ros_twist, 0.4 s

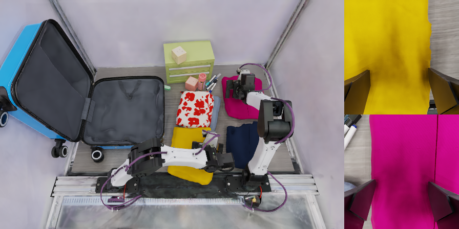R 494 -322 50, 74 -2 -67, -3 -100 -1, 88. L 136 -115 36, 66 -3 -75, -9 -100 -3, 88. Camera -154 9 951, 50 3 -87, 0 -100 -4

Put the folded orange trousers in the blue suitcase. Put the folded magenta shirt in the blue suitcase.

right_twist: {linear: {x: -0.001, y: 0.001, z: 0.004}, angular: {x: 0.00, y: 0.01, z: 0.00}}
right_gripper: {position: 0.035}
left_twist: {linear: {x: 0.001, y: -0.001, z: 0.001}, angular: {x: 0.00, y: -0.01, z: -0.01}}
left_gripper: {position: 0.041}
